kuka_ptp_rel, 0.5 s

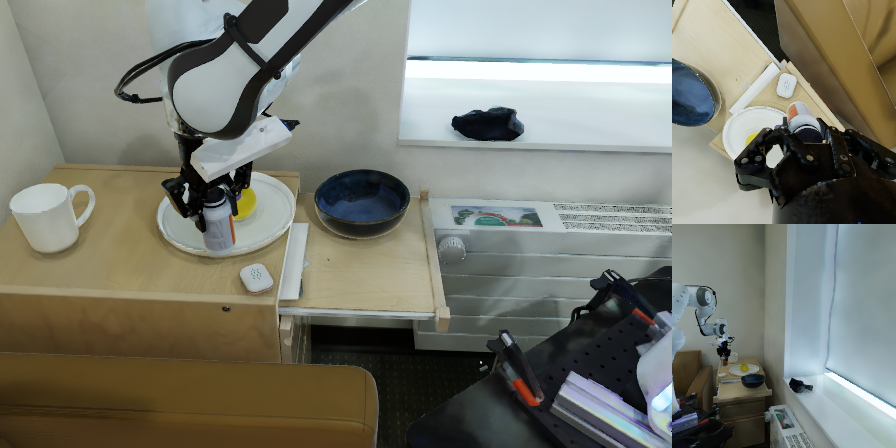R joints 31 38 4 -97 -6 137 26, 562 389 324, 3 0 -100, -19 98 0, 51. Camera -71 564 829, 66 -41 -64, -53 -85 0

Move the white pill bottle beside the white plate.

PTP_REL {A1 1.06, A2 5.52, A3 -0.13, A4 4.32, A5 -0.75, A6 1.25, A7 1.26}
GRIP(10.4)
